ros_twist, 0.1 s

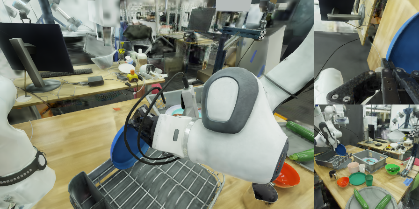R 516 553 257, 79 52 -31, -21 -25 -94, 3. Camera 161 584 546, 81 -25 -54, -28 -96 2

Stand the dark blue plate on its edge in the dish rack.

twist: {linear: {x: 0.002, y: -0.004, z: -0.028}, angular: {x: 0.00, y: 0.00, z: 0.00}}
gripper: {position: 0.000}
